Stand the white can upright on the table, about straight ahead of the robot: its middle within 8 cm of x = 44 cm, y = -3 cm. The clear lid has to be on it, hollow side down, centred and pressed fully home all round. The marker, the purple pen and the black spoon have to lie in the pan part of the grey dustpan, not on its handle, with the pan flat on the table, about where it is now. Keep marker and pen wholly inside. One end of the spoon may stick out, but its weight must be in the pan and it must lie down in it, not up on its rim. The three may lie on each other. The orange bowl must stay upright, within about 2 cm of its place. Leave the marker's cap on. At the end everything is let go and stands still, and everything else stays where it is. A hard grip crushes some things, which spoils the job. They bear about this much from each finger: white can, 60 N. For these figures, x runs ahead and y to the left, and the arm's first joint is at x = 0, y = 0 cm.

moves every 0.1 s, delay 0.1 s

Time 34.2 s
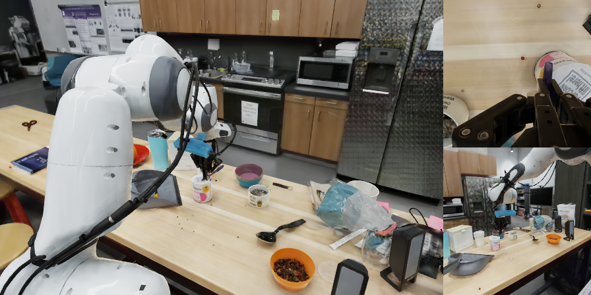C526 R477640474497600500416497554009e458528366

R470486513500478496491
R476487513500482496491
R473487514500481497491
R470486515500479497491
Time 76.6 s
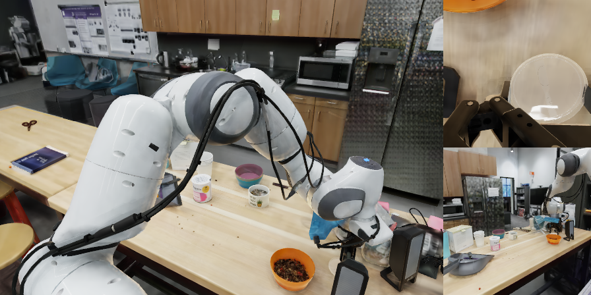C526 R577666391500600499538501592078e487533357

R454449517500505500490
R454455518500508501490
R458462515500509501490
R459470513500511501490
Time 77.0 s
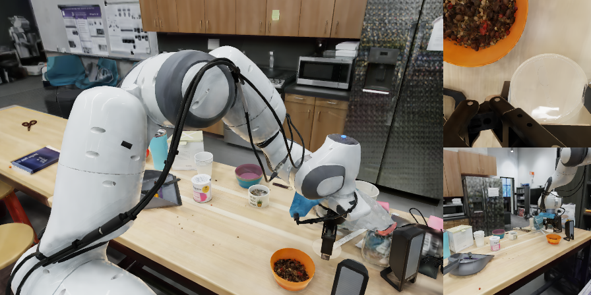C526 R565654401501600500541499591078e477525353

R458476513499513501490
R458479514499514501490
R456485515499515501490
R456489515499515501490
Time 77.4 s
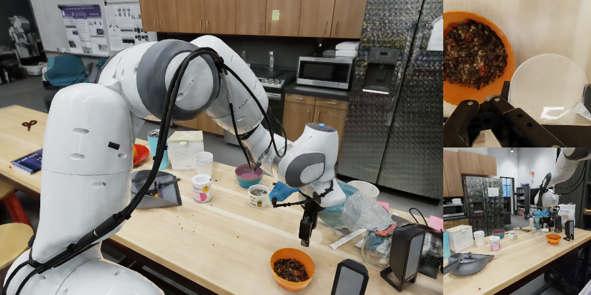C526 R555651407500600500550499587078e472522351

R456492515499515500490
R457494516499516500490
R458495517500516499490
R459495518501516499490
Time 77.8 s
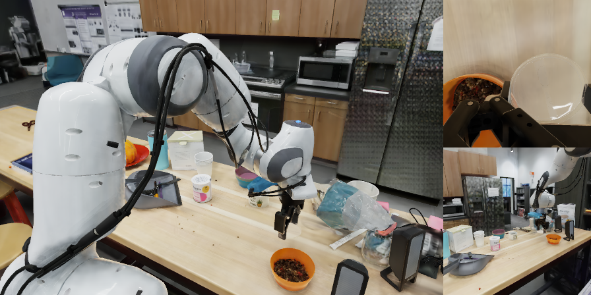C526 R541652414499600499562502579078e467520351

R472493511501512498490
R472493512501512498490
R470493513501513498490
R465494517501514498490
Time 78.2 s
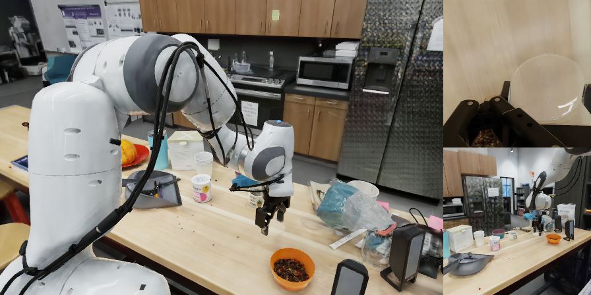C526 R531654420499600498571502571078e464520353

R460495521501515498490
R459496522502515498490
R459496522502515499490
R461497522501516499490
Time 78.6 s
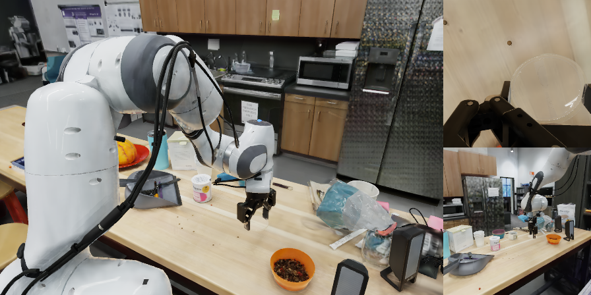C526 R517656428499600499580502559078e460520354

R462497522501516499490
R463498523501516498490
R463501524501516498490
R464503524501516498490
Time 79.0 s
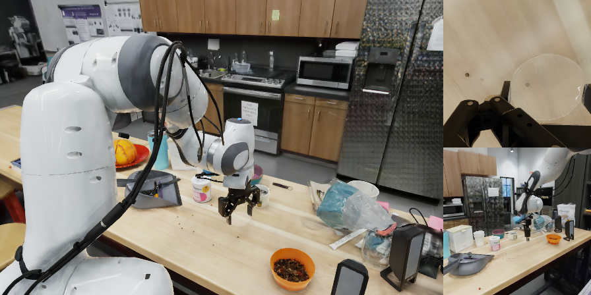C526 R504657435499600499588502547078e456520356

R464504525501516498490
R467509526501515499490
R472512525501513499490
R478513524502511499490
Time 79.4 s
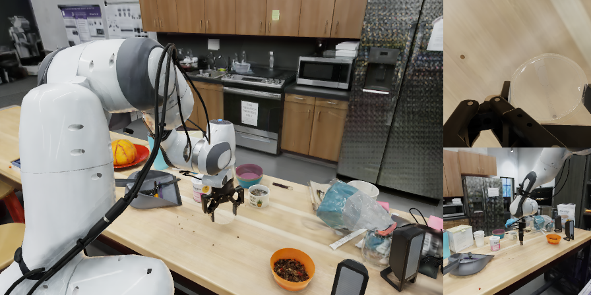C526 R492661441499600498593501536078e453522359

R486510520502509499490
R491510517502506499490
R494509514502505500490
R495507513502504500490
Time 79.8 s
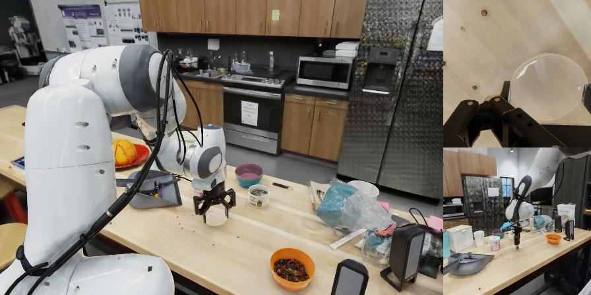C526 R487666444500600498595500532078e451525363

R496506512502504500490
R497504512502504500490
R497503512502504500490
R497502512502503500490
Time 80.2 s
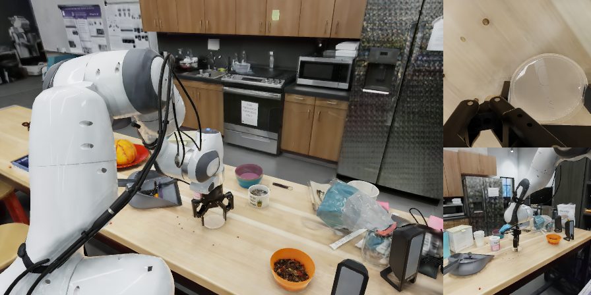C526 R485669445500600498595501531078e450526366

R497502512502503500490
R497501511502503500490
R498499510502503500490
R498499508501503500490
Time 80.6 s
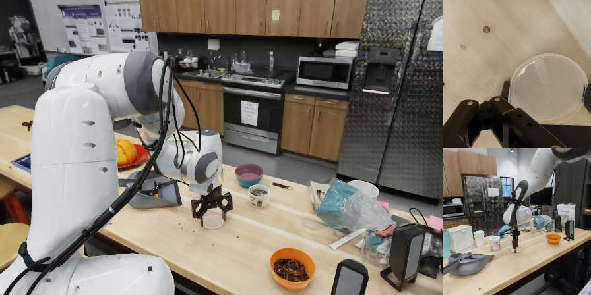C526 R484670446500600499595500531078e450527367

R499499507501503500514
R499499507501503500511
R499499506501503500511
R499498507501503500505
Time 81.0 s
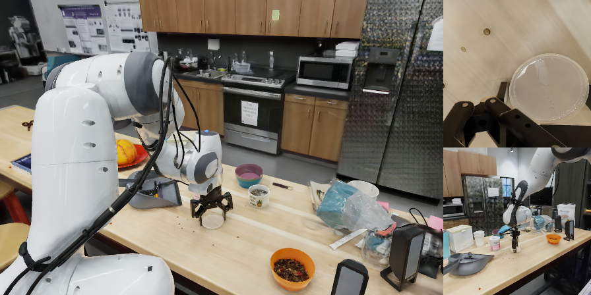C526 R484671446500600498595500531086e450528367

R500497506
R501496505
R501497502
R501498500
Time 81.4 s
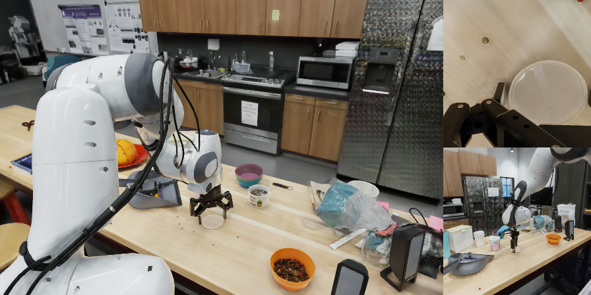C526 R484671448500600499596500528089e449528368

hold
hold
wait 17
R499495499504500501500
R500491499507500502500
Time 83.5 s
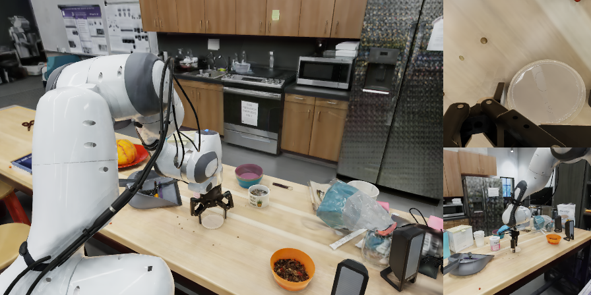C526 R484670448500600500596500528089e450528367

R500490498514499504500
R499489497519499506500
R499490494522499506500
R500491492523499506500
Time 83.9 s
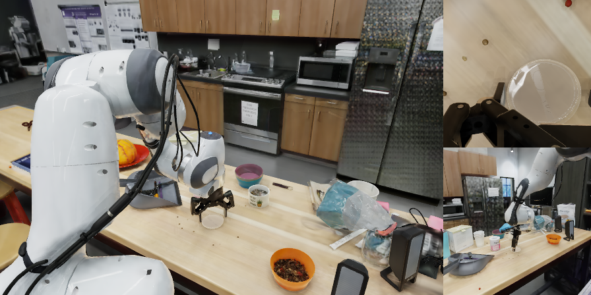C526 R484668449496599514596500527089e452525364

R501491492523498506500
R501492493522498505500
R502493495519498504500
R501494498516498503500
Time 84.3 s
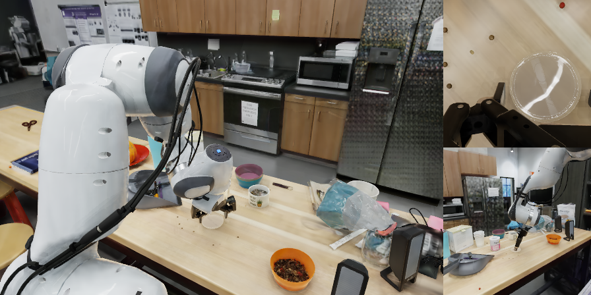C526 R484666446489592537596501527089e460523358

R501495500518498504500
R500495503520499505500
R499494506523499506500
R501492508526499507500
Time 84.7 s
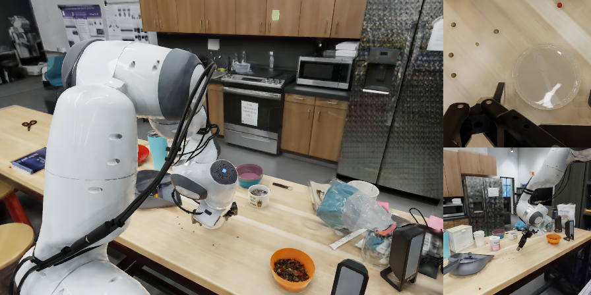C526 R484665443484583554596501527089e466522355

R503491508526499507500
R504491504526499506500
R503491501525500506500
R501493501518500504500
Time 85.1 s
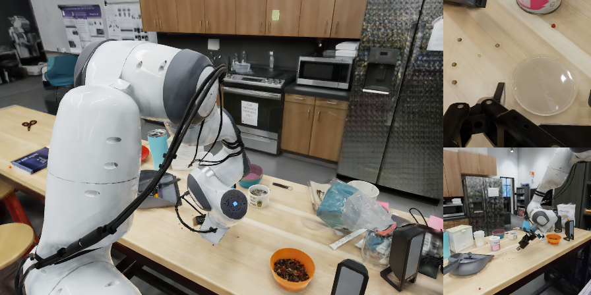C526 R485664444479567571596500528089e470522352

R500496501510500503500
R499497504505500502500
R497498506503500501500
R498498505
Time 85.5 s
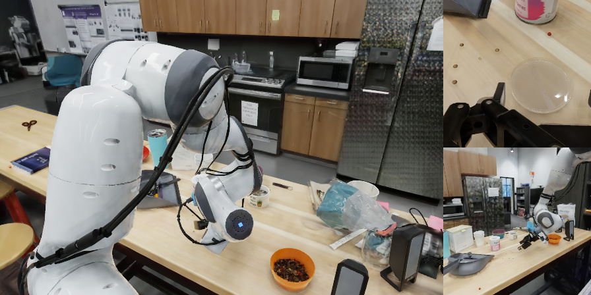C526 R486663443477559577596500528089e472522351

R498499505
R498500504
R499501502
R499501501
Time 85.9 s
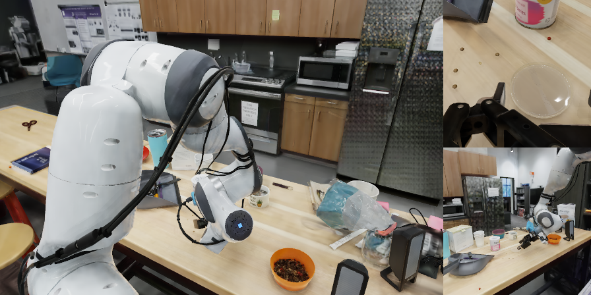C526 R485662444477558578596499528089e472522351

R499502501
R500502501
R500502500
R501502500
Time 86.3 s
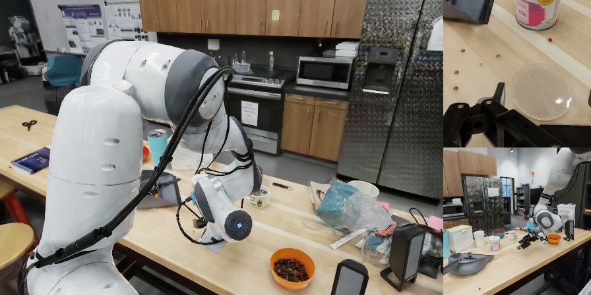C526 R485662444477557579596500528089e472522351

R501502500
R501502500
hold
hold
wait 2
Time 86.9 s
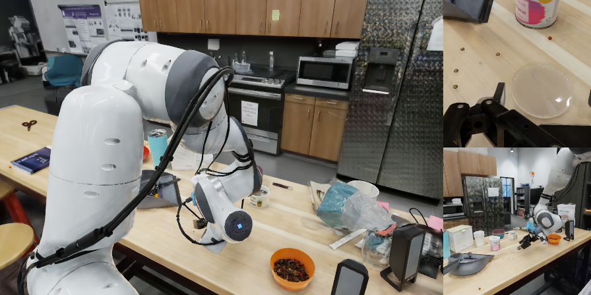C526 R485662444477558578596500528089e472522351

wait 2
R499504506
R498508509
R497511511
R498510509
R499510508
